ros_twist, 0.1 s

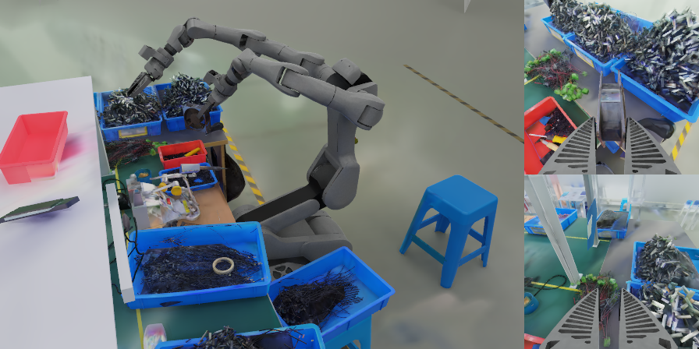R 778 -483 261, 76 13 -64, 17 -99 0, 34. L 492 -368 166, 42 -46 -78, -75 -67 -1, 51. Camera 886 1480 1111, -28 -77 -56, -94 34 0

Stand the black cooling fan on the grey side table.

right_twist: {linear: {x: 0.000, y: 0.000, z: 0.000}, angular: {x: 0.00, y: 0.00, z: 0.00}}
right_gripper: {position: 0.034}
left_twist: {linear: {x: 0.025, y: -0.025, z: -0.026}, angular: {x: -0.03, y: 0.01, z: -0.04}}
left_gripper: {position: 0.010}
